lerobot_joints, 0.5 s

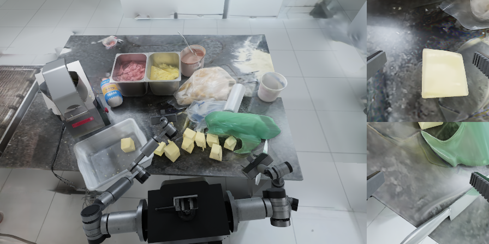R joints 115 -60 -73 -139 44 130 -18, 317 -399 117, 56 1 -83, 48 -82 31, 92. L joints -140 -116 131 -52 17 78 -52, 687 97 139, 68 5 -73, 6 -100 -1, 91. Camera -150 2 1313, 55 -2 -83, -9 -100 -3
{"right_j1.pos": 115.0, "right_j2.pos": -59.9, "right_j3.pos": -72.7, "right_j4.pos": -139.0, "right_j5.pos": 43.7, "right_j6.pos": 129.8, "right_j7.pos": -18.5, "right_grip.pos": 100, "left_j1.pos": -140.2, "left_j2.pos": -116.1, "left_j3.pos": 131.1, "left_j4.pos": -52.0, "left_j5.pos": 16.7, "left_j6.pos": 78.1, "left_j7.pos": -51.8, "left_grip.pos": 99}

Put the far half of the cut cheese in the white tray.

{"right_j1.pos": 115.0, "right_j2.pos": -59.9, "right_j3.pos": -72.7, "right_j4.pos": -139.0, "right_j5.pos": 43.7, "right_j6.pos": 129.8, "right_j7.pos": -18.5, "right_grip.pos": 100, "left_j1.pos": -140.7, "left_j2.pos": -116.7, "left_j3.pos": 136.3, "left_j4.pos": -44.9, "left_j5.pos": 15.7, "left_j6.pos": 72.1, "left_j7.pos": -58.2, "left_grip.pos": 100}
